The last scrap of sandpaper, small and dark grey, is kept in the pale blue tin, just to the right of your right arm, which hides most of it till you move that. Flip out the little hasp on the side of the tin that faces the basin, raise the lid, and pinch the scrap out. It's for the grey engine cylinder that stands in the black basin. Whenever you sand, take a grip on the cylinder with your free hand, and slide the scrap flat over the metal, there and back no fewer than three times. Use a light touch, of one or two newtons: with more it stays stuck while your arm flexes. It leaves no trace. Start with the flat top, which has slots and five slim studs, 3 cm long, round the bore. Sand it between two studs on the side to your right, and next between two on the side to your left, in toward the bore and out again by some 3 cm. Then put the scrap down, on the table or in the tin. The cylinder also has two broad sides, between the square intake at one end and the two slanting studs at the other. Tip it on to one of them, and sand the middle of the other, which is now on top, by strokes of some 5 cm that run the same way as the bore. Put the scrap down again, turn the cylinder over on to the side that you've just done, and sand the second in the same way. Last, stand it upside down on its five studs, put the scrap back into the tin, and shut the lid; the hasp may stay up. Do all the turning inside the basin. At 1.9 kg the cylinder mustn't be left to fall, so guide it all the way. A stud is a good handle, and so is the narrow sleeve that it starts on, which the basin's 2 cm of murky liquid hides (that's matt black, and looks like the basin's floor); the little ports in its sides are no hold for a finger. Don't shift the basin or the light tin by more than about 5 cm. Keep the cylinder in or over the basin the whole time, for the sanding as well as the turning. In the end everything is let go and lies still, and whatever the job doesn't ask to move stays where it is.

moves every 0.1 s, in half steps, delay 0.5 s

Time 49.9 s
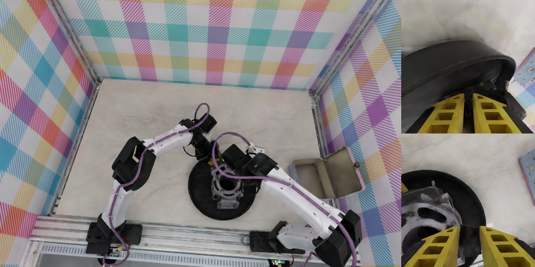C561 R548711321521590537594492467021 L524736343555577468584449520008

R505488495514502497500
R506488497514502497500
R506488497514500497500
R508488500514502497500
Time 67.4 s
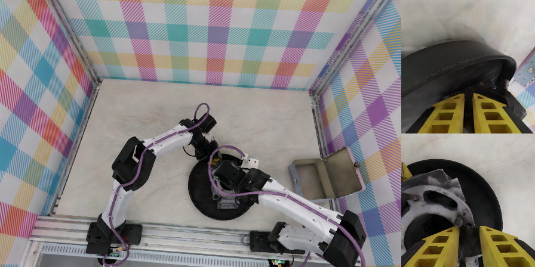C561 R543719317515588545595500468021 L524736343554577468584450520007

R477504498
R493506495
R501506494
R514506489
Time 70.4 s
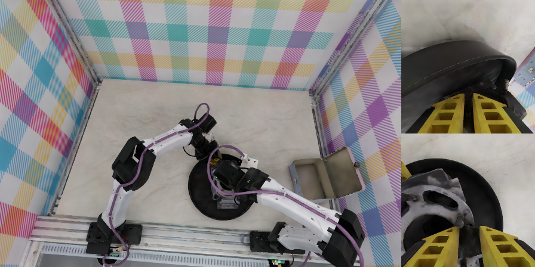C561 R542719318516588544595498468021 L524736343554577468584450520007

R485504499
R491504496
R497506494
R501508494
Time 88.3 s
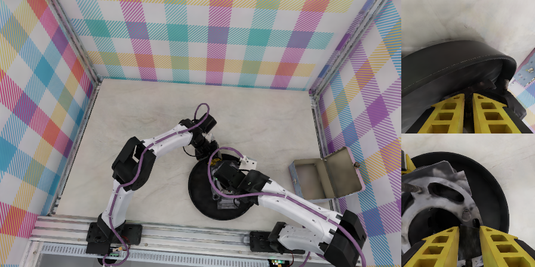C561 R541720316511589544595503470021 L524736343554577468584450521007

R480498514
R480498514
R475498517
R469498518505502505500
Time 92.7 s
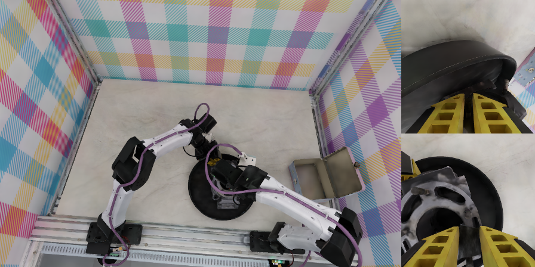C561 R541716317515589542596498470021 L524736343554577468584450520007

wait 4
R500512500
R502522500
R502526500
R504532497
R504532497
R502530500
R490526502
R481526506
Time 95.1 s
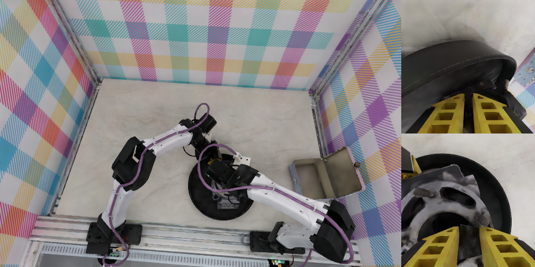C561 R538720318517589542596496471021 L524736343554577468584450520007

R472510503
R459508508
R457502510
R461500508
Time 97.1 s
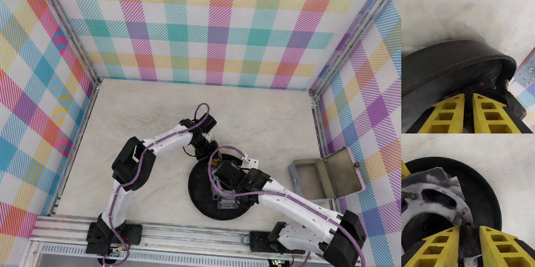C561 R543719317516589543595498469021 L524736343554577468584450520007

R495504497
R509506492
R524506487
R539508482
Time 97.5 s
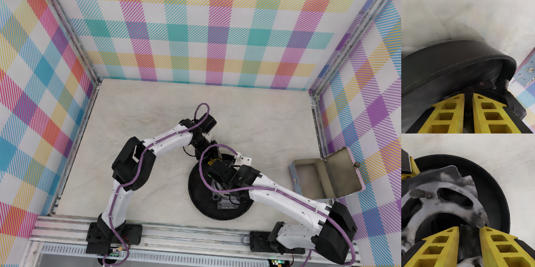C561 R538720319516589542596496471021 L524736343554577468584450520007

R545508479
R543508481
R515508491
R491512498
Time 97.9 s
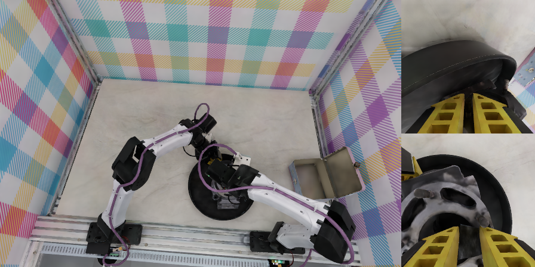C561 R538720319516589542595497471021 L524736343554577468584450520007

R472512503
R461510508
R457502508
R460500506
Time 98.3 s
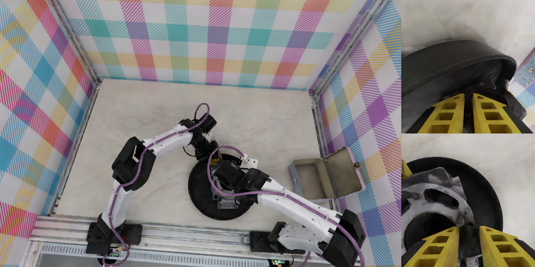C561 R543719317515588544595499469021 L524736343554577468584450520007

R472502503
R480502502
R495504497
R509506492
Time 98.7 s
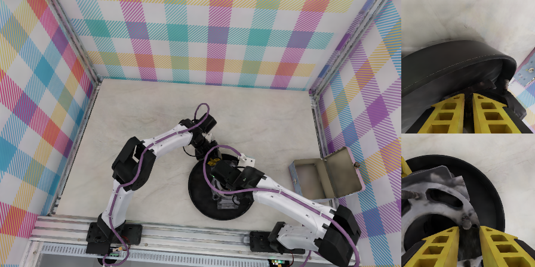C561 R541720318517589542595496470021 L524736343554577468584450520007

R524506487
R539508482
R545508479
R543508481
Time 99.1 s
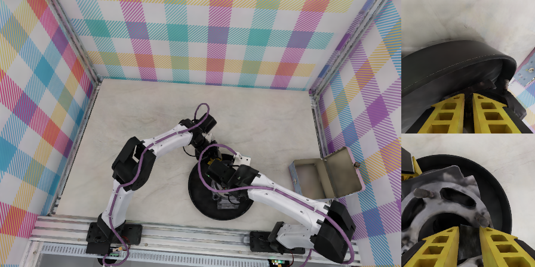C561 R538720319517589542596496471021 L524736343554577468584450520007

R515510491
R491512498
R487512496
R478510500
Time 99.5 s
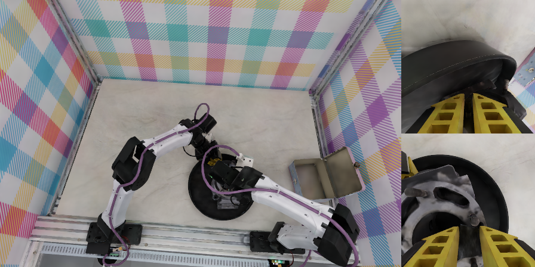C561 R540719318516589543595498470021 L524736343554577468584450520007

R470504504
R464502505
R472502503
R474502503
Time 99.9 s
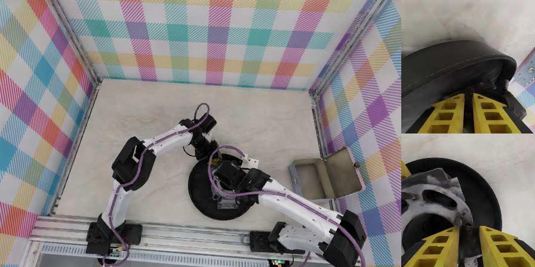C561 R543719317516589544595498469021 L524736343554577468584450520007

R474502503
R474502503
R480502502
R482502501
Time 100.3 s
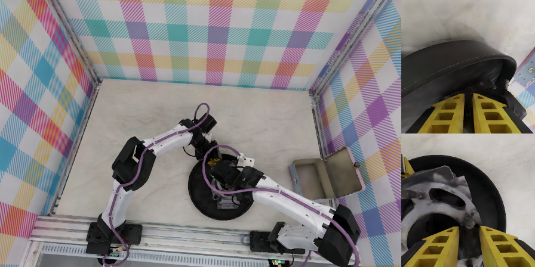C561 R540720318517589543595496471021 L524736343554577468584450520007

R489502498
R493504495
R495504495
R495504495
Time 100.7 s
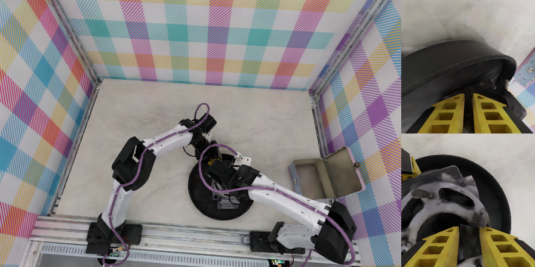C561 R538720319516589543596496471021 L524736343554577468584450520007

R495504495
R495504495
R495504495
R495504497
R497504496
R500504498
R500504498
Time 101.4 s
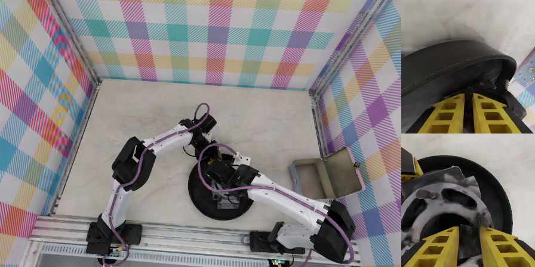C561 R537720319516589543595497470021 L524736343554577468584450520007

R502504498
R503504495
R501504496
hold
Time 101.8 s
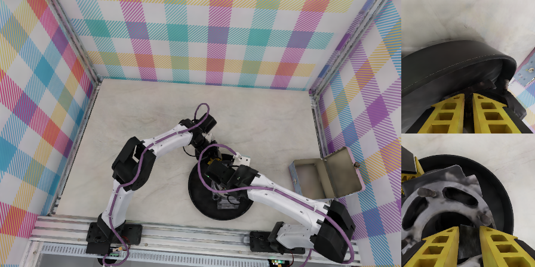C561 R537720319516589543595498470021 L524736343554577468584450520007

hold
hold
R505494495495496497500
R508486490493492493500
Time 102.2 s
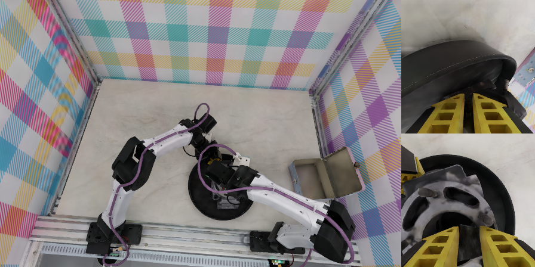C561 R537720319515589543595498470021 L524736343554577468584450520007

R495474495495480495500
R481462498495468495500
R462456501497454496500
R448454504500448500500
R456464504500456500500
R454472505500458502500
R454476507501458504500
R451478508501458506500
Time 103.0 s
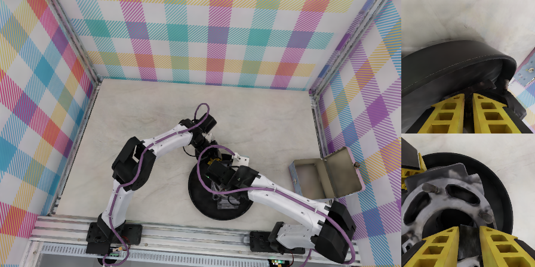C561 R536719318514589543597496477021 L524736343554577468584450520007

R451480508503462506500
R454482507503466506500
R456484506503468506500
R461486508503470506500
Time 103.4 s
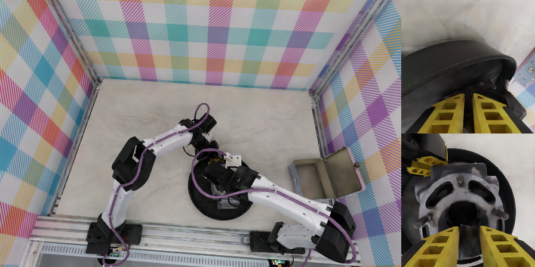C561 R532717317508590544600493497021 L524736343554577468584450520007

R465490507501474504500
R468494504501476504500
R470494504501482504500
R472494503499486506500
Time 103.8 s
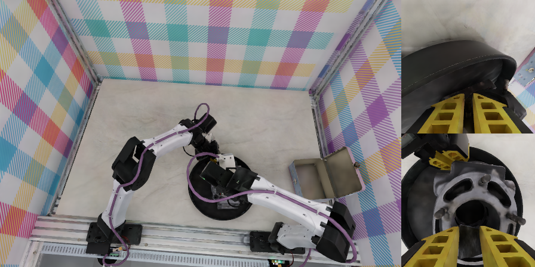C561 R528717317501590544599493513021 L524736343554577468584450520007

R474494503500490508500
R474494503500492508500
R474494503500492508500
R474494503500492508500
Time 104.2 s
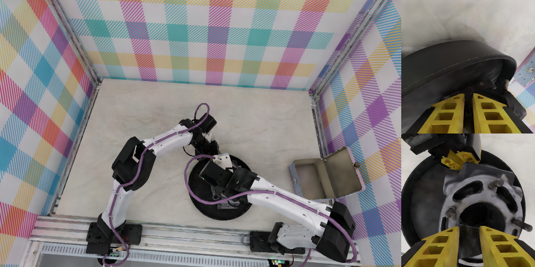C561 R526716317498590544597491522021 L524736343554577468584450520007

R476494505500494508500
R476494505500496508500
R478494504500498508500
R480494504500498508500
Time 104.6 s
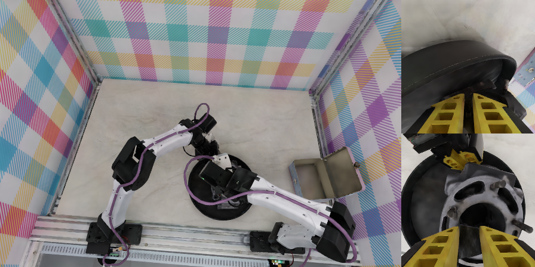C561 R526716317498590544597491524021 L524736343554577468584450520007

R481494506500500508500
R483494505502500508500
R485494505502500508500
R485494505502502508500
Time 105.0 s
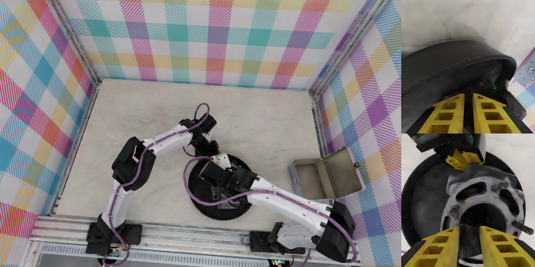C561 R526716317497590544596490527021 L524736343554577468584450520007

R487494505501502506500
R487494507501502506500
R489494506503502506500
R491492506503502506500
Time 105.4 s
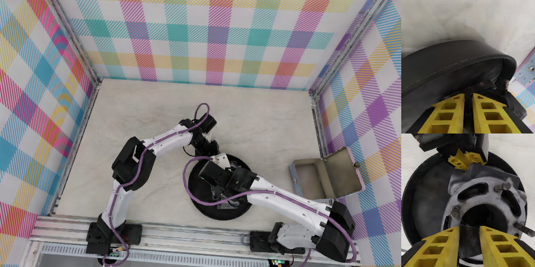C561 R525717317496590543596491528021 L524736343554577468584449519007

R495494507505502505500
R495494507505502505500
R495494507505502503500
R497494507
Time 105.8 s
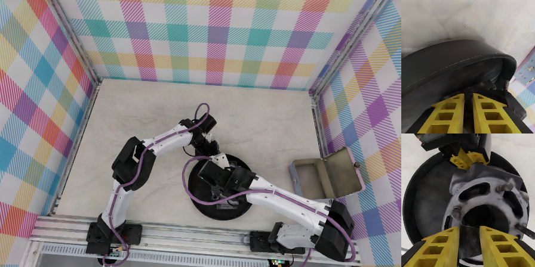C561 R524717317495591542596492528021 L524736343554577467584449519007

R497494507
R497494507
R497494505
R497496505
R499496504
R499496504
R499496504
R500496502
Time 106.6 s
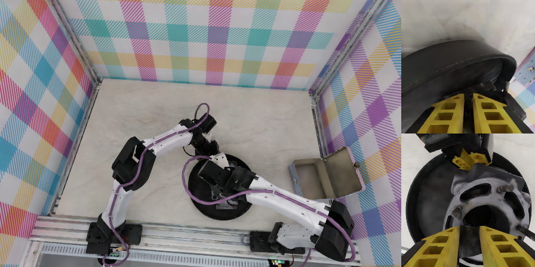C561 R524717317494591542596493528021 L524736343554577468584449519008

R500496502
R500496502
hold
R526512489494500489500
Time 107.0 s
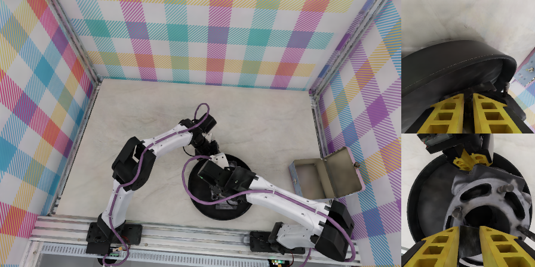C561 R523716317494590542596494528021 L524736343554577468584450520008

R550530476487498476500 L502500500504506497500
R556534473484498472500 L502500498504506497500
R555534471484498472500 L502500498504506497500
R553532471485498474500 L502500498504506497500
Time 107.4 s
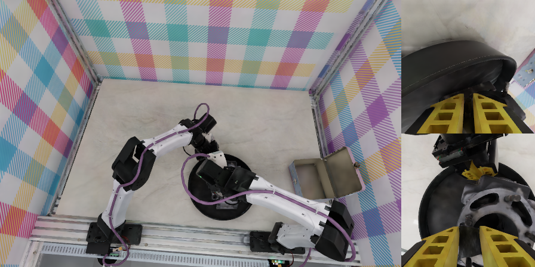C561 R518714319487587547596500527021 L524736343554577468584450522008

R550530474485498476500 L500500498502506498500
R542524477488498480500 L500500498502506498500
R500500500500500500500
R500500500
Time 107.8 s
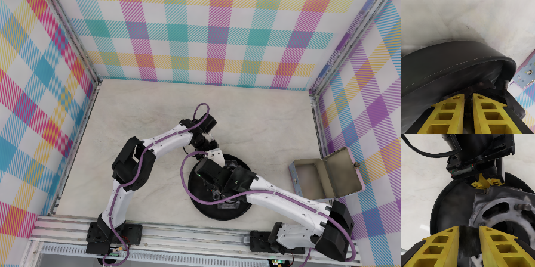C561 R516712321483586549596503527021 L524736343554578468584451523008

hold
hold
R505494495497500494500
R511482484493500485500
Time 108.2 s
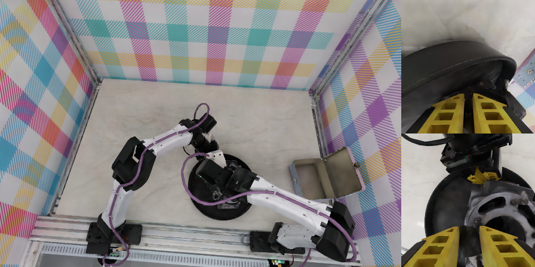C561 R518713319485587547596501528021 L524736343554578468584450522007

R514474479490500482500
R506472487493502487500
R501486494496502491500
R499498496497502493500
R494498499
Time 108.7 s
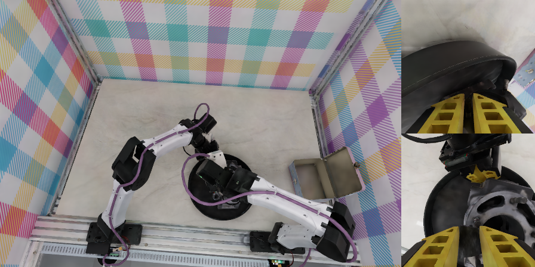C561 R519714319487588546596500528021 L524736343554578468584450521007

R490496502
R488496502
R488494502
R493494503
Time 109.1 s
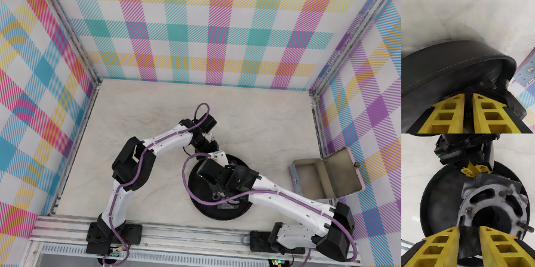C561 R521710317491590543596496528021 L524736343554578468584450520007

R498494502
R501498504
hold
hold
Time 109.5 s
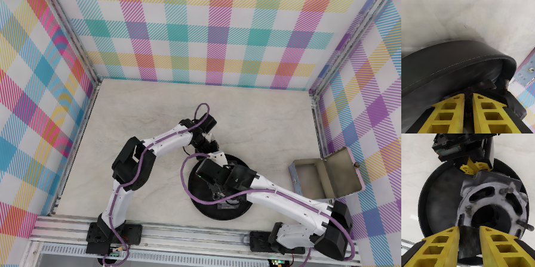C561 R521711316493590542596495528021 L524736343554577468584449520007

hold
hold
hold
R493510505505500505500
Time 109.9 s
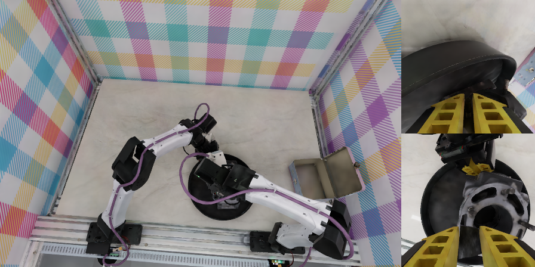C561 R520710316492590542596495527021 L524736343554577468584449520007

R486520511509500513500
R488534511508500511500
R497544505505498507500
R501536504503500506500
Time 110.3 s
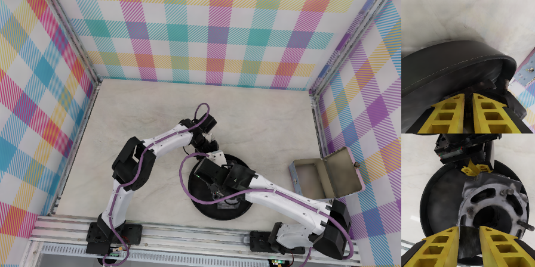C561 R520710317493590543596495527021 L524736343554577468584450520007

R503532504503500506500
R505526503503500506500
R507524503
R504520501
R502516500501498504500
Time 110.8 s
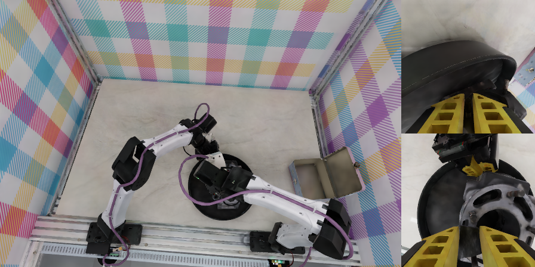C561 R520715317492589544596495527021 L524736343554577468584450520007

R491512496
R480512492
R473512489
R469512490
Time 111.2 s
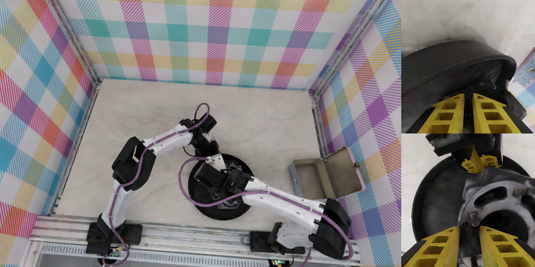C561 R520719317492589544596495527021 L524736343554577468584450520007

R489508498
R504508501499500506500
R522508506497500507500
R536508509497500507500
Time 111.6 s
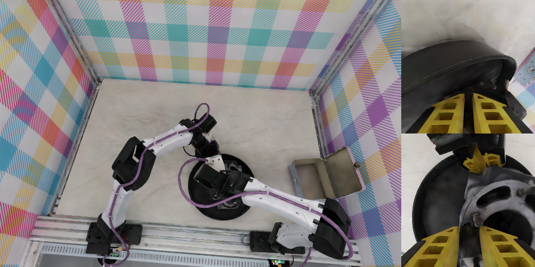C561 R519720317492589545596495528021 L524736343554577468584450520007

R545508510497500507500
R546508507
R515510495496494503500
R489508488496492503500
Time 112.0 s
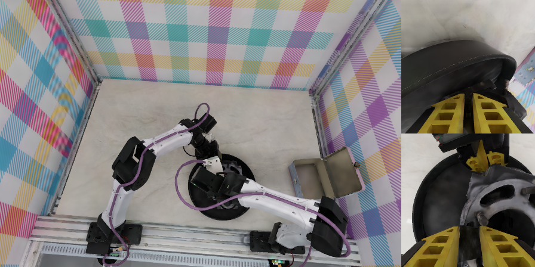C561 R518720316493589546596493527021 L524736343554577467584449519007

R468508484496494503500
R456508482496494503500
R454506483
R449506481496498509500
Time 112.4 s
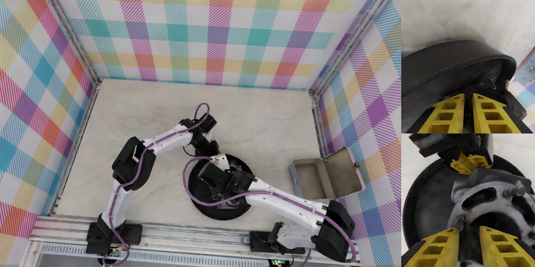C561 R523720319493588546597495524021 L524736343554577467584449520007

R456506484494498511500
R467506488494500511500
R489506494494500509500
R504508497494498509500
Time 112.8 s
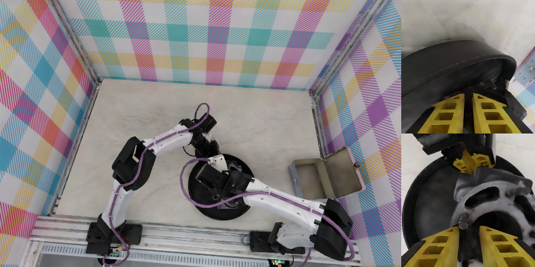C561 R522720318495588547596492526021 L524736343554577467584449520007

R521508502494498509500
R535508503494496509500
R544508506496496509500
R546510505496496503500
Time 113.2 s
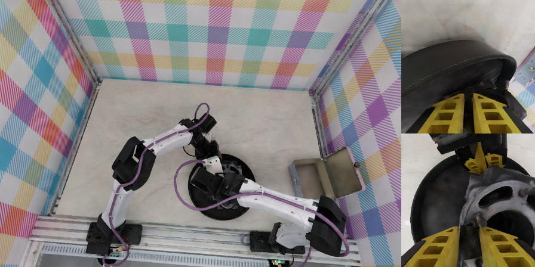C561 R518720317495588547596491526021 L524736343554577467584449520007

R513510495496494503500
R488510488496494503500
R471508485498494502500
R458508484
